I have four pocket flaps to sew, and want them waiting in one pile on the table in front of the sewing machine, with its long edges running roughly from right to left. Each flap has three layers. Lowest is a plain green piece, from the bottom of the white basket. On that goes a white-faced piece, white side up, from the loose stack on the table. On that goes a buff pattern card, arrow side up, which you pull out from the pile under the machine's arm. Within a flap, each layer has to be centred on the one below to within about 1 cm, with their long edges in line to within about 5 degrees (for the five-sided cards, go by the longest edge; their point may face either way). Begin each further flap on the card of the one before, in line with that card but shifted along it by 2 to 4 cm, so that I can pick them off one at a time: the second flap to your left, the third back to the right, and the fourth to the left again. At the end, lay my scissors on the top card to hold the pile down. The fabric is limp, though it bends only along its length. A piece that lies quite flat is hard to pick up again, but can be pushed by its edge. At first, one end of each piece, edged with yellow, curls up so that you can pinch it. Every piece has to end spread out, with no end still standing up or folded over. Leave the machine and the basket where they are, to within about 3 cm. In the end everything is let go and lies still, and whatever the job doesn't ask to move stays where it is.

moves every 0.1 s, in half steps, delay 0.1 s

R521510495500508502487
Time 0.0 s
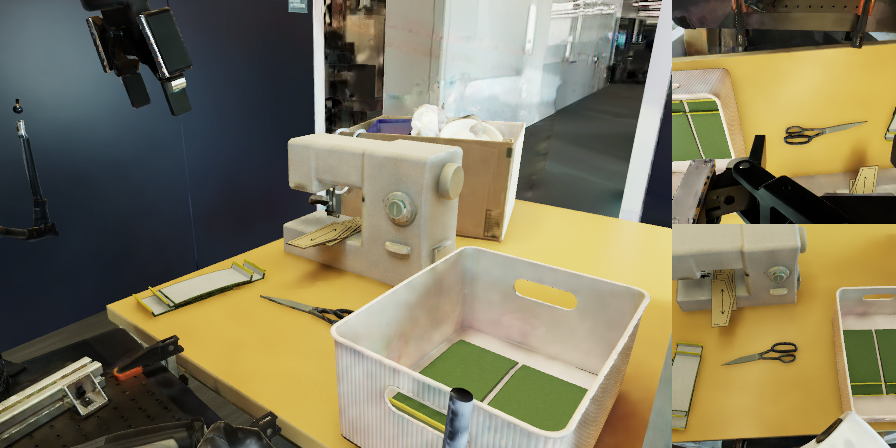C520 R450520399518596519429500570088e349464307

R542522489498518502487
R569532483498528504490
R587542479496534503500
R596546478494538503500
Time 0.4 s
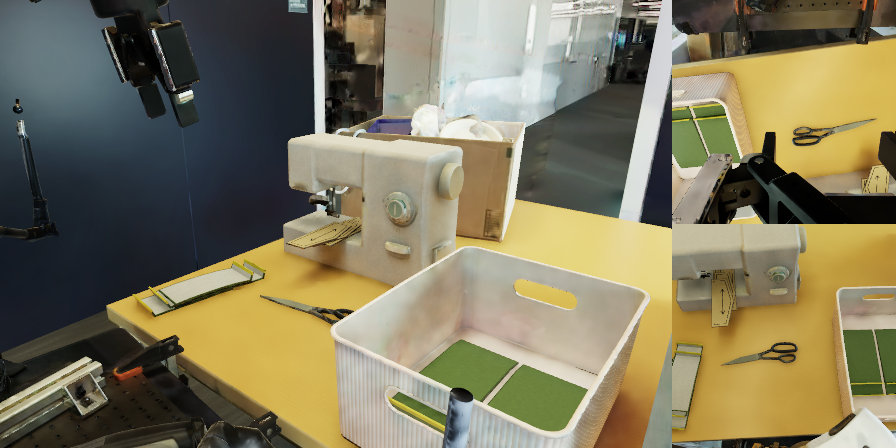C520 R456523397518597517436498577075e350461311

R600546476493540505500
R601542479493540505500
R601538479493538505500
R603536479493538505500
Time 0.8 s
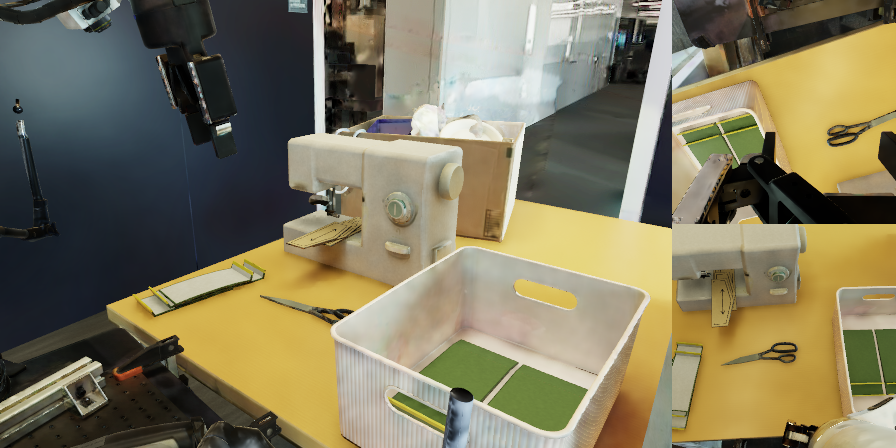C520 R469531394518598512451498587075e357452321

R603536479493540505500
R603536479493540505500
R605538479495540505500
R605538479496538503500
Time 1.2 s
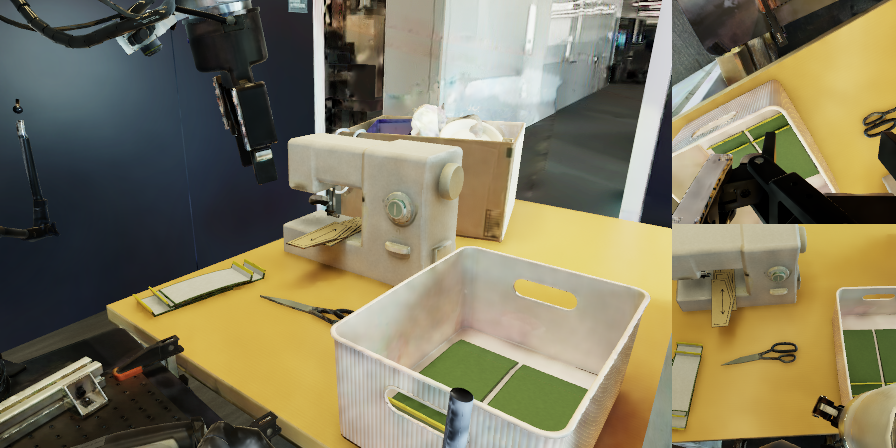C520 R482537391516598507469498595075e368445331

R606540477496538503500
R606540477495538505500
R604540477495540505500
R605540479495538505500
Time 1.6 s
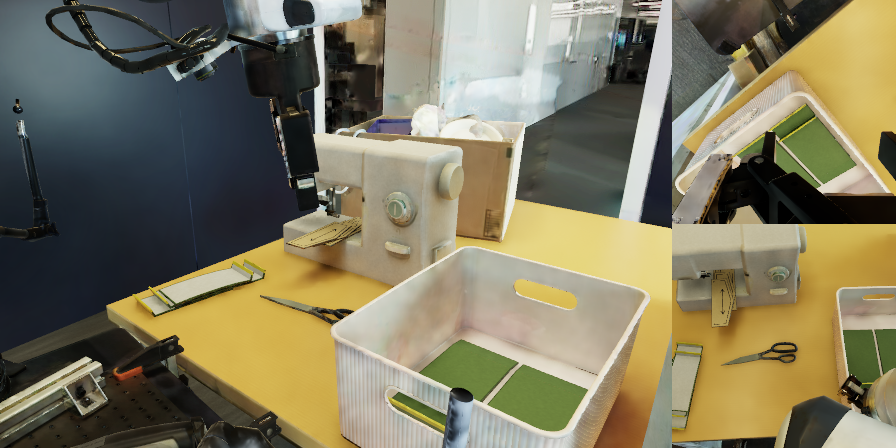C520 R494543387514599504487498599075e381441339

R605540479495538505500
R605540479495538505500
R606540477496538503500
R608542477498540504500
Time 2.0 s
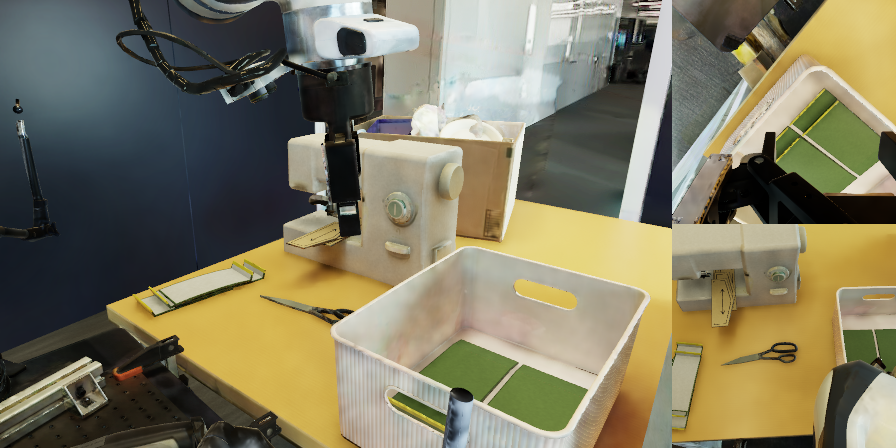C520 R507550384510599501505498600075e396440346

R608542477498540504500
R606542477497538506500
R605542479497538506500
R605542479499538506500
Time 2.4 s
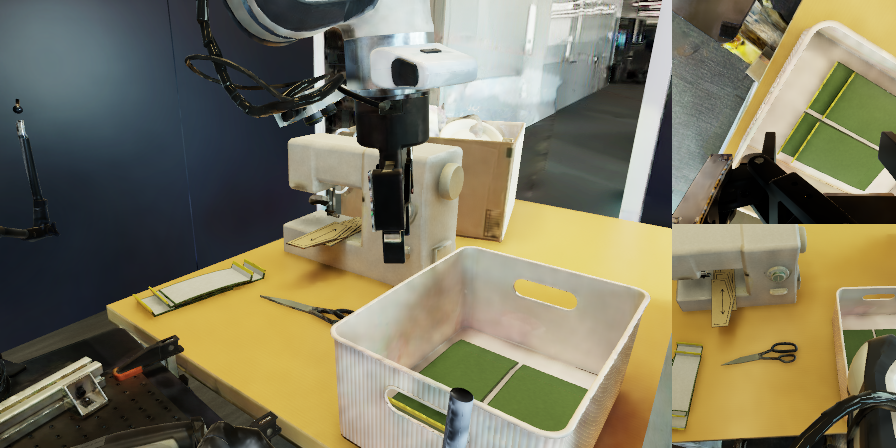C520 R521556381508600499524499597075e411443350

R603542481499540506500
R599542482501540506500
R597544484503540508500
R593544486503540508500
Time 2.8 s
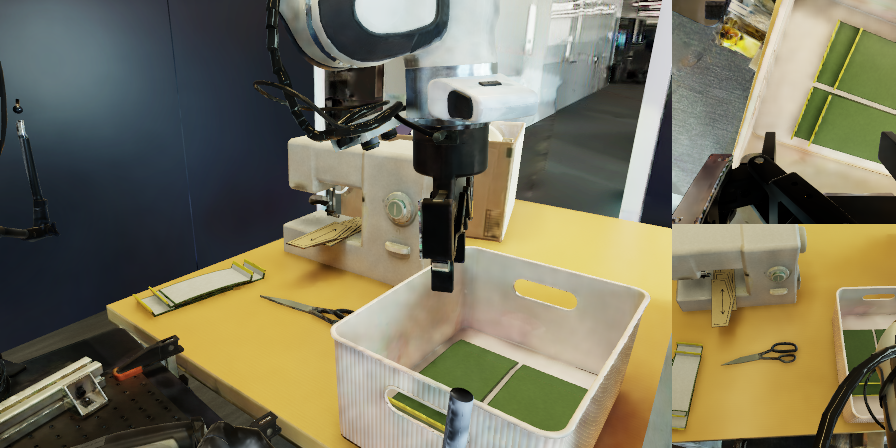C520 R534563377506600498541499591075e425448354

R589552485503536508500
R582560486503534508500
R576566487503532508500
R564574492503528506500
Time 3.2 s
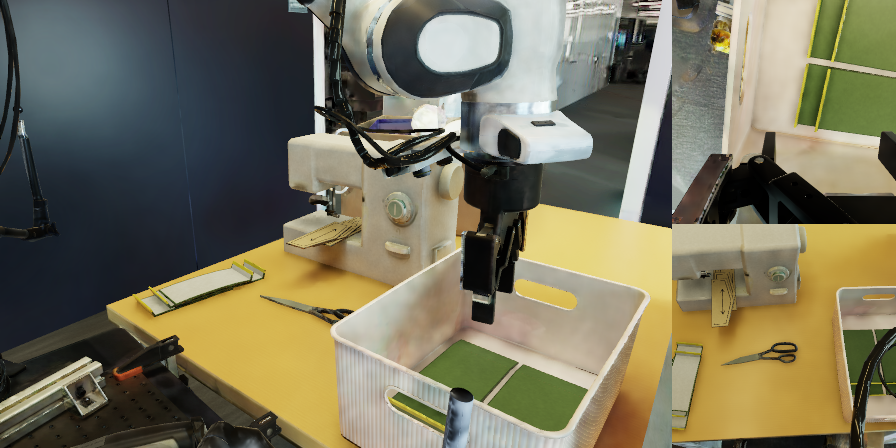C520 R546572375503600499556500583075e437455357

R553582495503524506500
R545584496503520504500
R536582499502514502500
R530572500502510500500
